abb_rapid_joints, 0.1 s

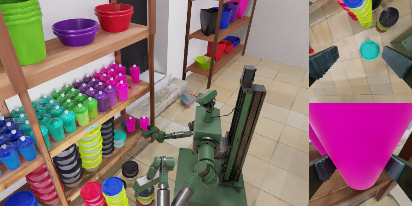R joints 109 -78 -119 -84 -60 75 82, 616 -462 55, 68 -72 -15, -73 -68 0, 73. L joints -145 -33 112 -143 -92 122 -27, 416 469 385, 28 -2 -96, -66 -73 -18, 86. Torso joints 182. Base. Head -33 28. Camera 212 1239 1535, 15 -81 -56, -98 -18 0
T_ROB_R: MoveAbsJ [109.0,-78.1,-119.3,-84.3,-60.5,75.1,81.8], vmax, fine, tool0;
T_ROB_R: g_MoveTo 72.7;
T_ROB_L: MoveAbsJ [-144.9,-32.7,111.6,-142.9,-91.6,122.0,-27.4], vmax, fine, tool0;
T_ROB_L: g_MoveTo 86.0;
Set_torso [181.5];
Set_base [0.0,0.0,0.0];
Set_head [-33.0,28.0];

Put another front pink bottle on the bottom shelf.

T_ROB_R: MoveAbsJ [110.0,-77.5,-118.8,-83.0,-59.5,73.7,82.2], vmax, fine, tool0;
T_ROB_R: g_MoveTo 31.6;
